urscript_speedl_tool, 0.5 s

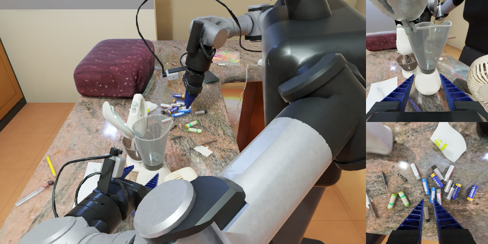R 12 542 864, -30 95 -5, -18 0 98, 26. L -101 495 470, 39 18 90, 92 -1 -40, 72. Camera 588, 0 59 81, 100 0 0

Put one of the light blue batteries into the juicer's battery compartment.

speedl(in_tool([-0.009, 0.010, 0.009, -0.02, -0.03, 0.08]), a=5) # right
rq_move(204) # right
speedl(in_tool([-0.001, 0.001, 0.023, -0.04, 0.06, 0.01]), a=5) # left
rq_move(80) # left
